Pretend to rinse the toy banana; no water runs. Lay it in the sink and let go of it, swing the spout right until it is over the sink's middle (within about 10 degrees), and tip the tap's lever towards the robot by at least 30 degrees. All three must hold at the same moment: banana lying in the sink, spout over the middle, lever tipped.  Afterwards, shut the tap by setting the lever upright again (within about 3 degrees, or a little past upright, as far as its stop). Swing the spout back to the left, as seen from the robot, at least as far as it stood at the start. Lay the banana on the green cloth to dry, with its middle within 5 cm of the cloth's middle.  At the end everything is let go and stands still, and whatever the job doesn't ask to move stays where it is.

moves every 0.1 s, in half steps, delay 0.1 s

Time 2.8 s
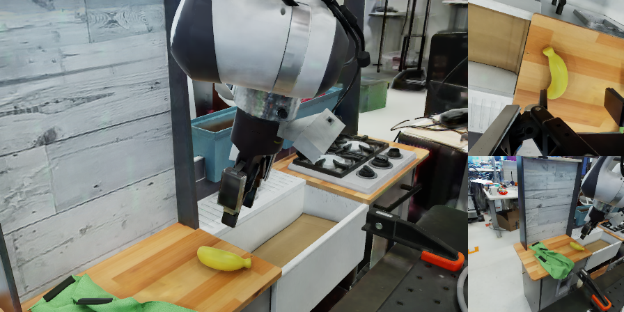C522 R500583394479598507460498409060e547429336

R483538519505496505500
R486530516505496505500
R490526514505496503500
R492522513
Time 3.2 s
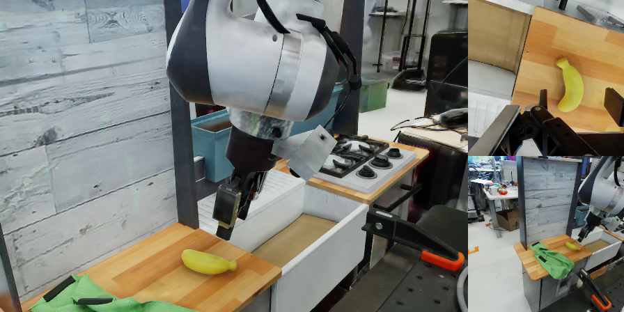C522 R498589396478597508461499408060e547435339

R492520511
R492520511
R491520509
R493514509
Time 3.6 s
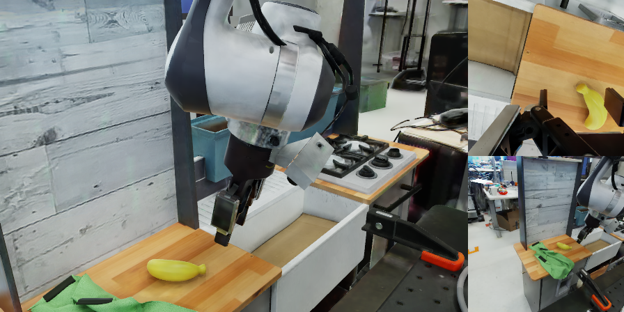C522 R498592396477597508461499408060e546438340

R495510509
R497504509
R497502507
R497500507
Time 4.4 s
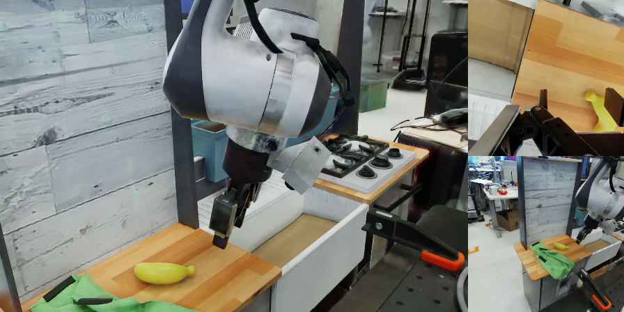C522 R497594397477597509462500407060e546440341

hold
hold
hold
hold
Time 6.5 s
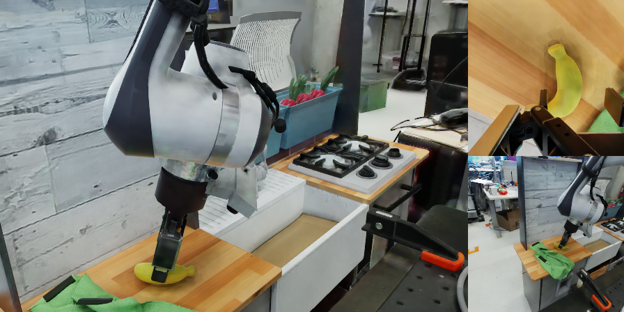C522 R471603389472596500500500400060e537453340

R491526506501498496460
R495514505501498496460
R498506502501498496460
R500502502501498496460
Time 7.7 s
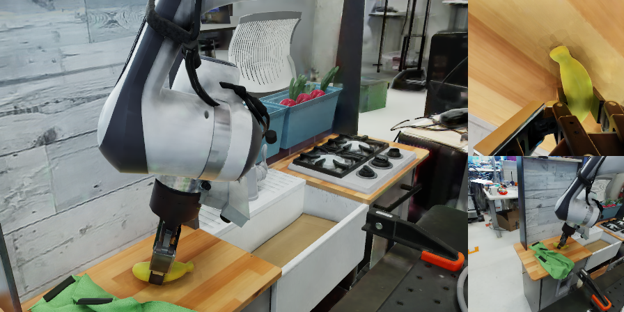C522 R469606391473596501502502400025e535456339

R538394484
R535420478493502497490
R532452475493502497490
R526474474493502497490
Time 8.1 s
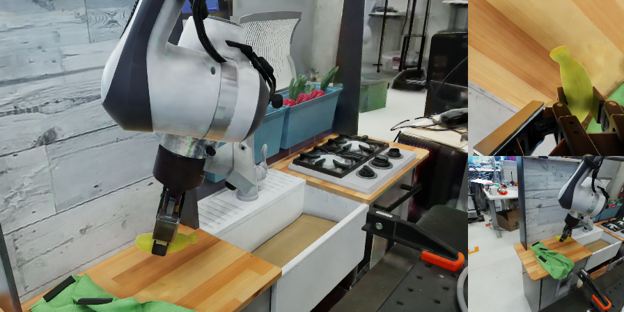C522 R471595393473596502502502400025e538447338

R522486474
R517486479
R514482484
R507482491
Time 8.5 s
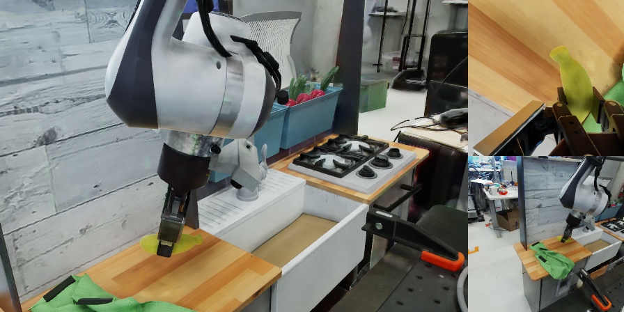C522 R473594390474597500501501400025e538444338

R503486495
R497492496
R496500499
R496506499
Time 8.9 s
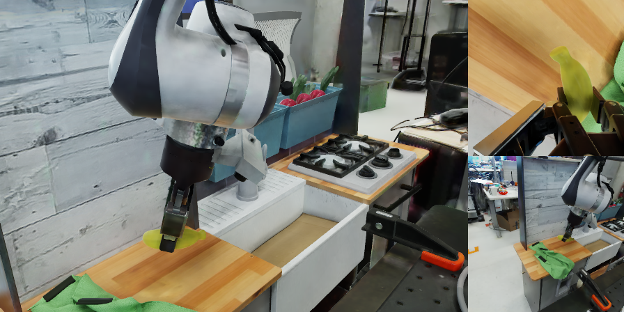C522 R474591389475597499501499400025e539442337

R496506501
R496506503
R497506505
R497506505
R497506505
R497506505
R497506505
R497506505
R497506505
R497504505
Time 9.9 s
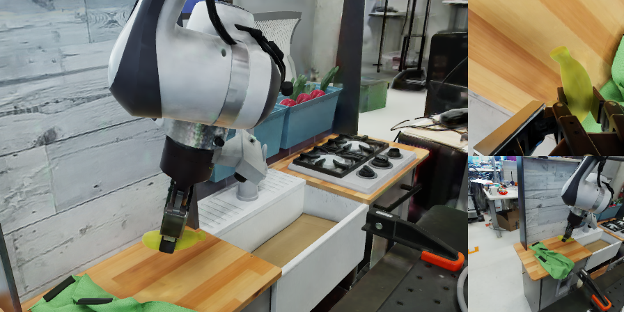C522 R474592389475597499501499400025e540442337

R497504505
R497502505
R496500503
hold
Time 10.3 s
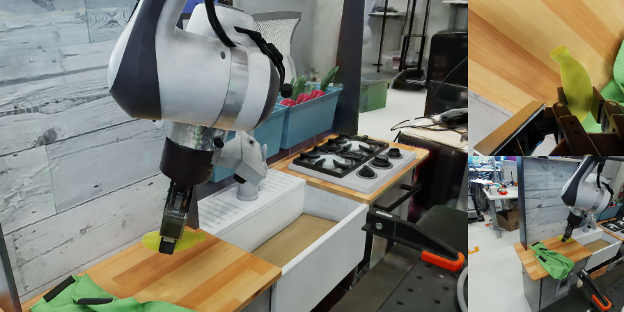C522 R474592389474597499501499400025e539442338

hold
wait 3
R514500512502510500490
R528502522500518500490
R548504535500532498490
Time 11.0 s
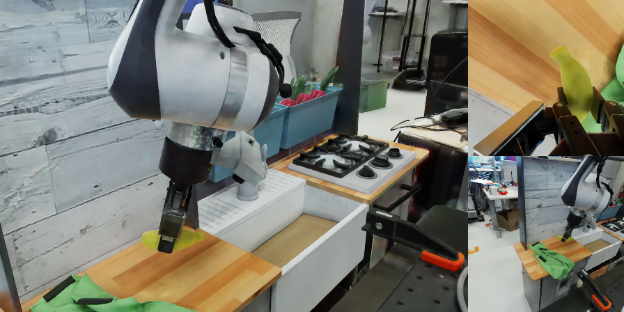C522 R474592390474597500499500400025e540443338

R563506543497540496490
R575506549497548496490
R577504549497552496490
R577504549497554496490
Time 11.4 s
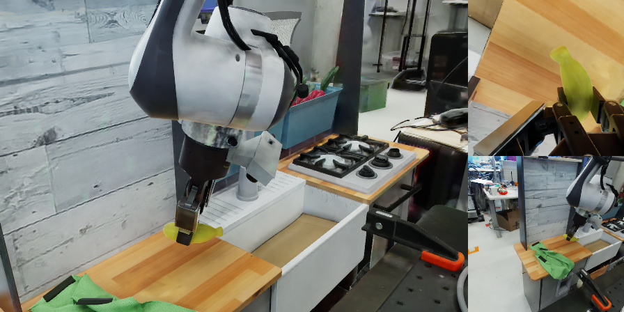C522 R482593397475597504480499402025e541443339

R578504548497554496490
R577504549497554496490
R577502549497554496490
R575502551497554496490
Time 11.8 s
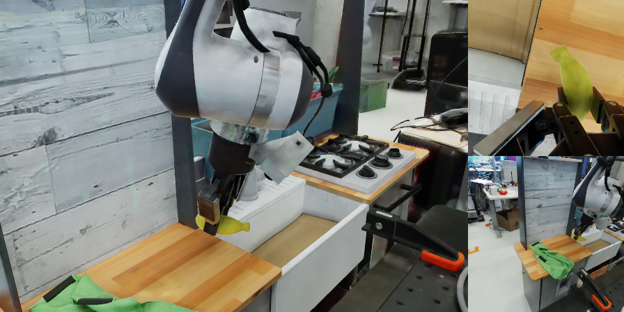C522 R493594406478597509455498411025e543444341

R573502553497554496490
R572504556497554496490
R568504556497554496490
R565506554497554496490
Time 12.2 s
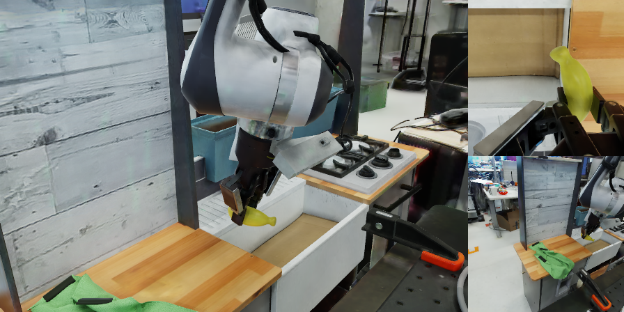C522 R505594414483598513433498426025e544444341

R563506553497554496490
R561510553495552497490
R559514555495552497490
R547536551496546499490
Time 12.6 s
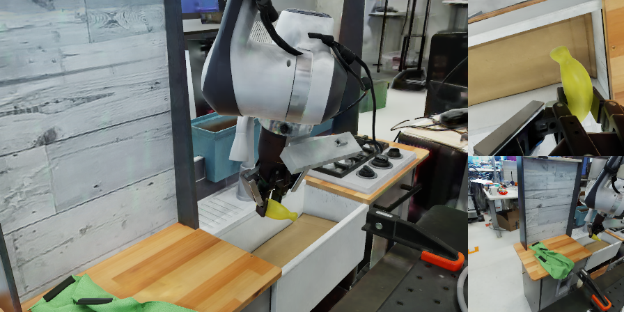C522 R516595422489598516415500447025e543447342

R534560549498540498490
R518568540498532498490
R505582532498522498490
R492590528498514500490
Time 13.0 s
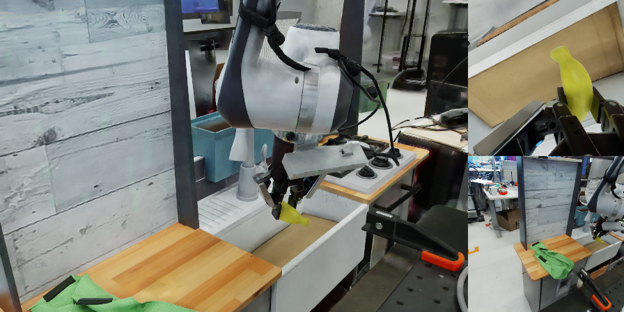C522 R523603428494598517407500464025e542455344

R484588525500510500490
R484584525500506500490
R483576523
R483564523500504500490
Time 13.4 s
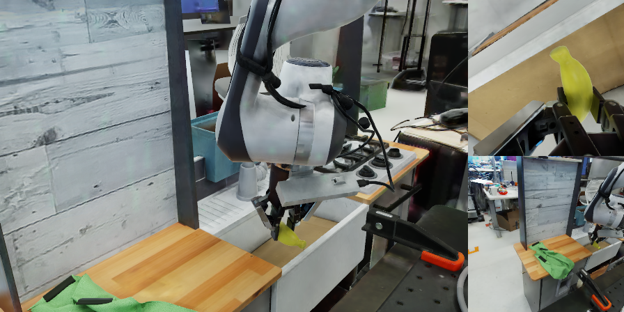C522 R523615430495598517405500469025e541468345

R485552521
R487536518
R488528514
R488522512
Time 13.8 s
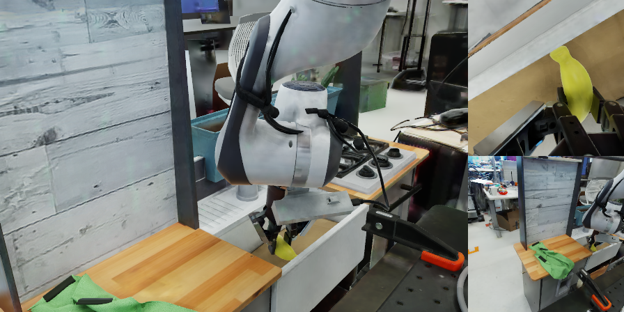C522 R522624432495598517405500470025e541478345

R489520510
R491518509
R493518507
R493518507
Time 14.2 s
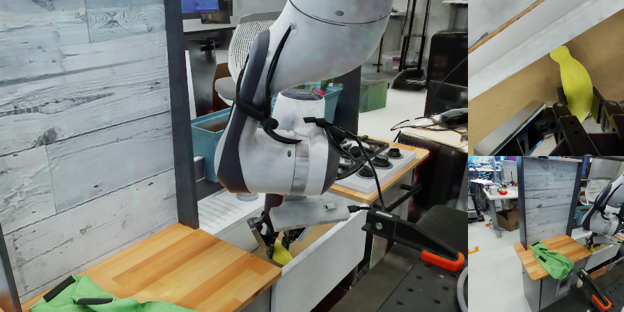C522 R521627433494598518404500471025e542482344

R493514507
R495510507498500498520
R495506505498500498520
R497502505498500498520
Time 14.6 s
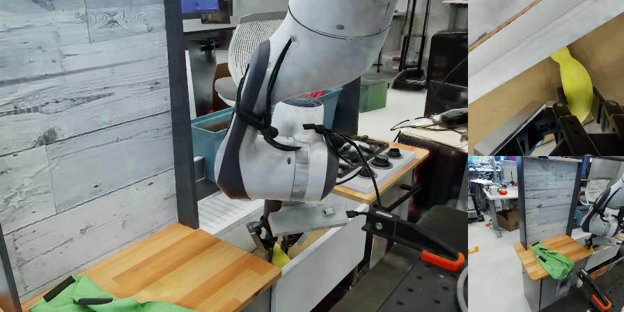C522 R521629433494598518404500471028e542485344

R496498503498498498514
R496496503498498498506
R498496500
R498496500
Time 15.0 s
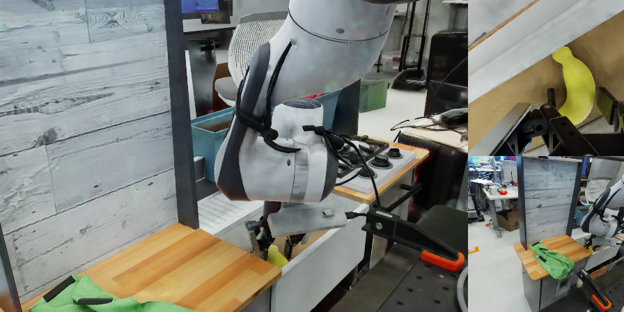C522 R520630433494598518404499471046e542486344

hold
hold
hold
hold
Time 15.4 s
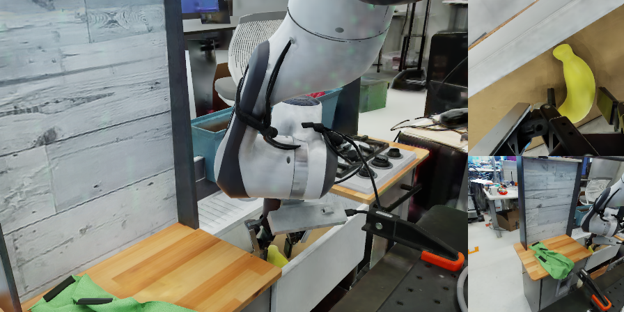C522 R520629434495598517404500470046e542486344

hold
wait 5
R501470496
R502442489
R505398481
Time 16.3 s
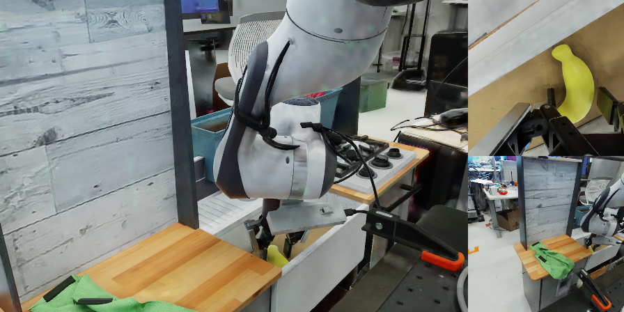C522 R520629434495598517404500470046e542484344

R508360472
R500330462502500502500
R501362457
R498358448502498502500
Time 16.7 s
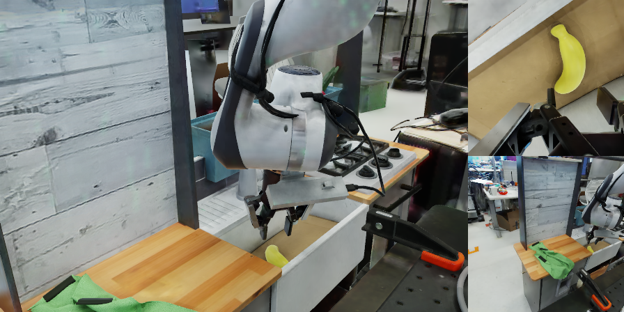C522 R520614435495598519404500473046e540472344

R485356446509498503500
R472344450515498504500
R454334451521498505500
R462374453515498506500
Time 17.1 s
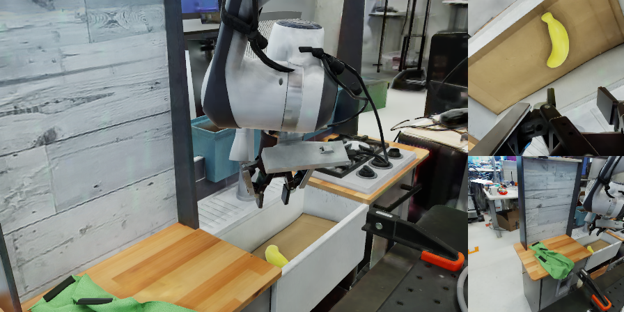C522 R517596434494597525403501474046e537455340

R460374454517500505500
R462382476519500505500
R455378497521502507500
R457406525517502505500
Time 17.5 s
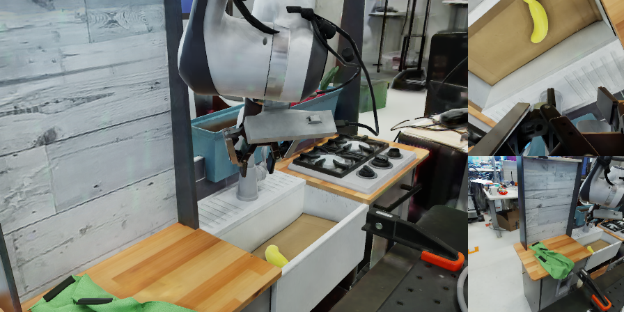C522 R509579432491593535403500475046e535442334

R465436550511502504500
R481464546506502501500
R486488553
R485504559
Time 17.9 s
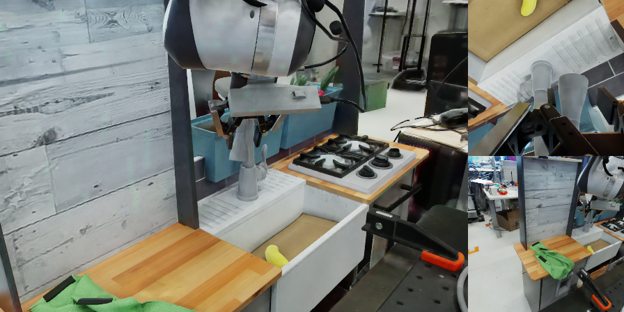C522 R504569437490591540403499476046e534439331

R501512544502492498500
R519512529502484498500
R545510517502484498500
R563504514502484500500
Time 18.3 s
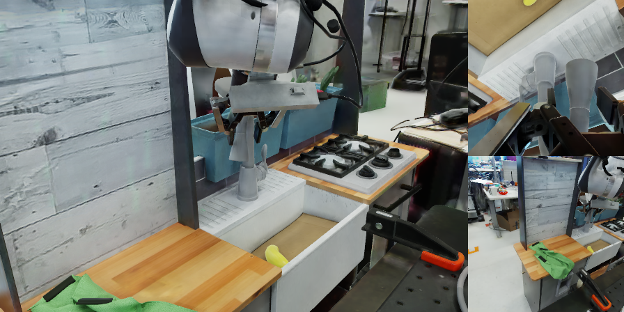C522 R505570443490591540403500475046e535442333

R572496523504484499500
R577490524504484499500
R567484526502484500500
R553480528502486502500
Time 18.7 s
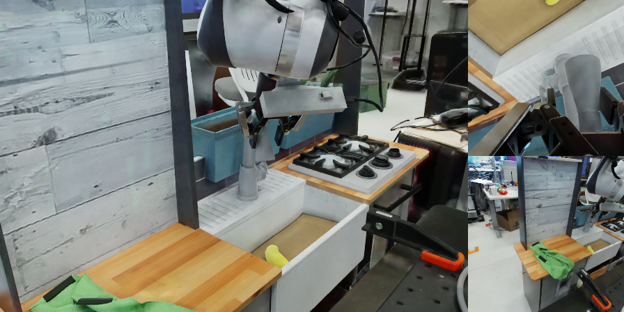C522 R516573447489591539404500472046e542442339

R535476527502488502500
R518476525502488502500
R505478517502490502500
R496480511502490502500
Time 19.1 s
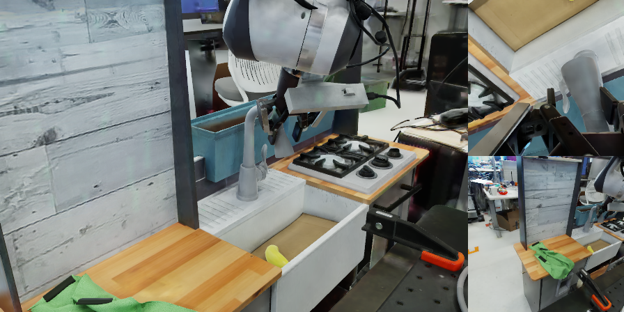C522 R524572451488591540405500470046e548442343

R491484506502490502500
R490486502500490500500
R499476484499494504500
R509466464497500507500
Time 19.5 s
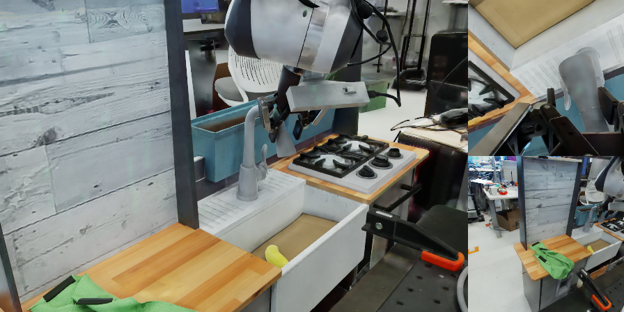C522 R525572452487591540405500470046e549441344

R521452440496504511500
R534438420496510515500
R534434418496508513500
R543438449493514517500
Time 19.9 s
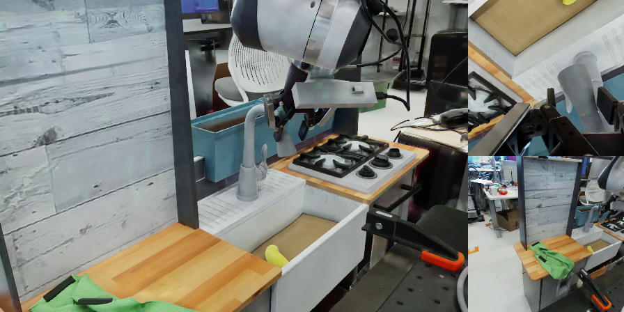C522 R527570447485591538403494475046e553437344

R548446484491522522500
R552460524490526528500
R552474548489530530500
R535480545492522526500
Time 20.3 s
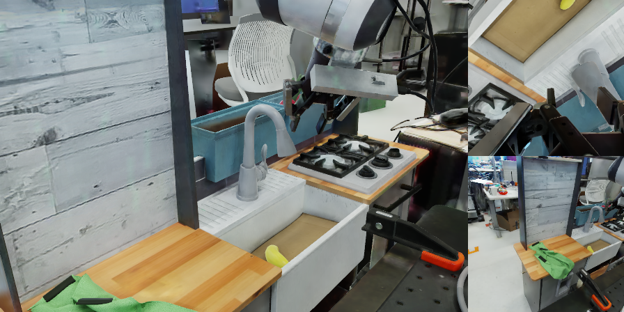C522 R535565446480591536402484488046e561431344

R510492563492524526490
R486506575492526526490
R474514569493522521492
R456528570497518517500
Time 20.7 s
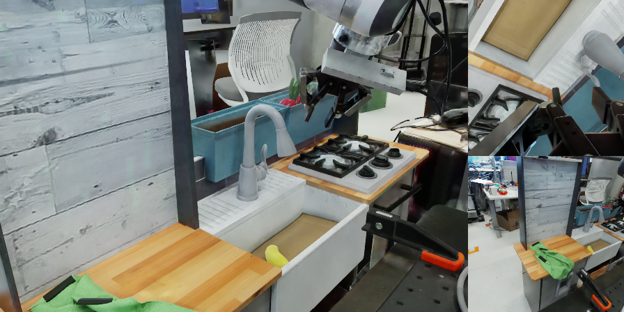C522 R540563453474590534404472502036e566433346

R444536568496516515500
R430540570498516512500
R422544573498514512500
R421544575500514510500
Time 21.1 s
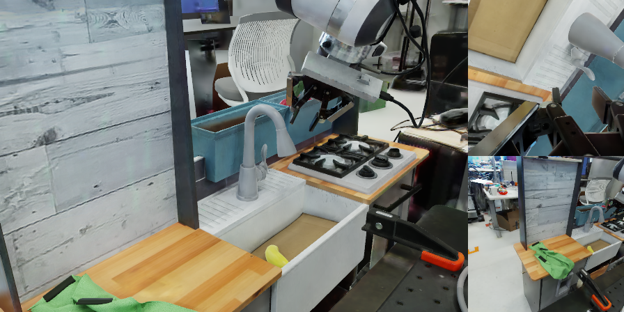C522 R533568461470589533407464512036e564442350

R426542572500512510500
R434550571499510508500
R440556568499508508500
R454564558501506506500
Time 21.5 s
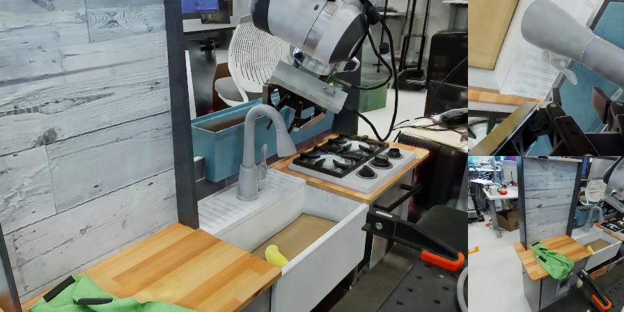C522 R521574468467588533411459519036e559455352

R465570550503504504500
R478568538
R485560531
R490540526
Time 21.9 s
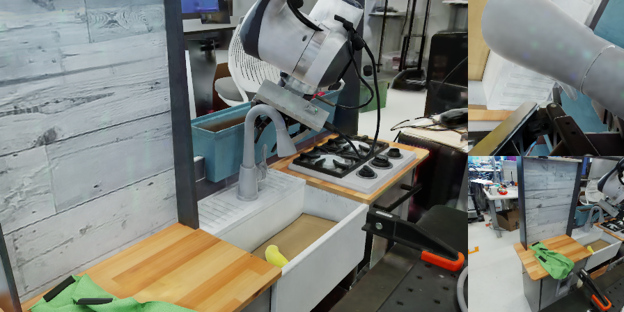C522 R516584472466588533412458522036e557470353

R494522523
R497506521
R499498516
R509492505
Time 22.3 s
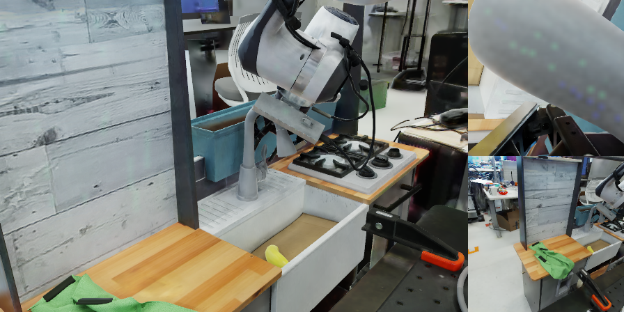C522 R515589474466587534412457522036e557478353

R519490495
R532496485
R539498478
R538498472
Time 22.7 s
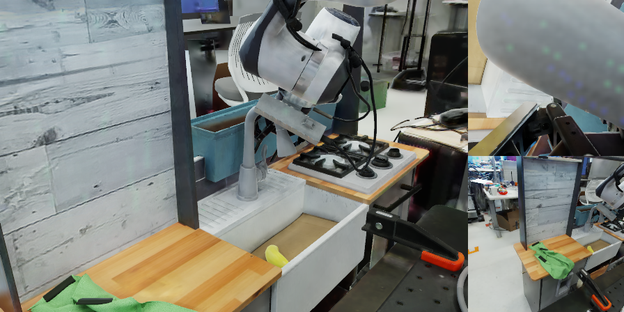C522 R517590474466588535412457522036e558478353

R528490473
R522490474
R519490477
R517492477
